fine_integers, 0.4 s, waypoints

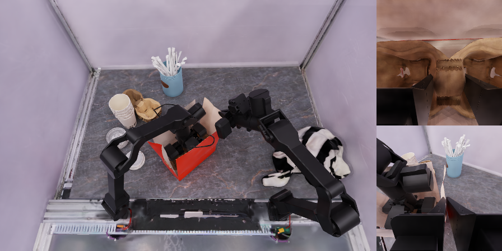R 297 -88 256, 55 66 -52, 70 -70 -15, 1. L 238 42 67, -10 -10 -99, -66 75 -1, 37. Camera -150 0 971, 49 4 -87, 1 -100 -4
29735,-8816,25605,-22355,-8188,-11560,72,23827,4168,6715,10572,-28212,827,3656

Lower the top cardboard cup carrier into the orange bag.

29742,-8825,25628,-22434,-8250,-11430,0,23487,3966,5171,10438,-27670,1091,3146
